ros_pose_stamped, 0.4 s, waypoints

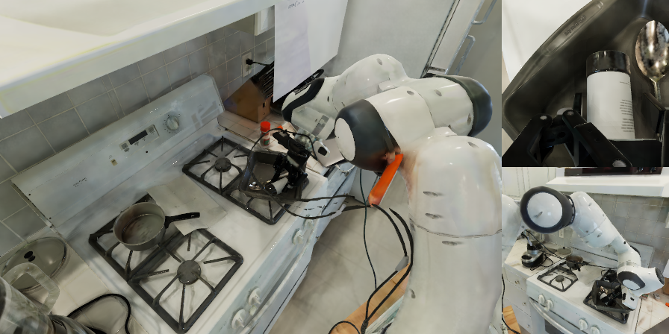R 556 -92 50, -5 60 -80, 99 -6 -10, 59. Camera 75 339 786, 59 -38 -71, -55 -83 -1
pose: {position: {x: 0.5562, y: -0.0923, z: 0.0503}, orientation: {x: -0.700, y: -0.639, z: -0.195, w: 0.253}}
gripper: {position: 0.0586}

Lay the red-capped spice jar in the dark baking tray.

pose: {position: {x: 0.5674, y: -0.1164, z: 0.1755}, orientation: {x: -0.604, y: -0.777, z: -0.144, w: 0.097}}
gripper: {position: 0.0582}
